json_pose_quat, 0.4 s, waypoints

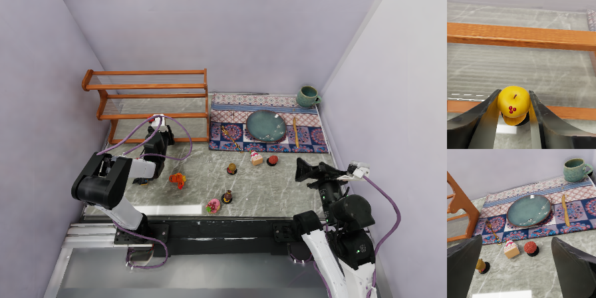R 165 -295 292, 100 -1 4, 0 -95 -32, 88. L 425 249 116, 99 5 -16, 5 -100 3, 36. Camera -122 8 859, 52 -2 -86, -2 -100 2
{"right": {"position": [0.165, -0.295, 0.292], "rotation": [0.112, -0.685, 0.114, -0.711], "gripper": 0.088}, "left": {"position": [0.425, 0.249, 0.116], "rotation": [0.007, -0.761, -0.029, -0.648], "gripper": 0.036}}

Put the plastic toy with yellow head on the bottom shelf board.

{"right": {"position": [0.165, -0.295, 0.293]}, "left": {"position": [0.459, 0.277, 0.109], "rotation": [-0.015, -0.760, 0.014, -0.650], "gripper": 0.000}}
